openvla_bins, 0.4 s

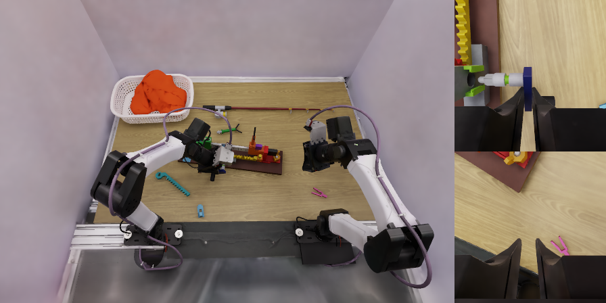R 281 50 885, -33 8 94, 91 -26 34, 18. L -36 73 954, 69 44 58, -14 86 -49, 10. Camera 938, 1 -49 -87

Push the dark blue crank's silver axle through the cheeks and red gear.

128 128 128 128 128 128 53 128 128 128 128 129 128 0
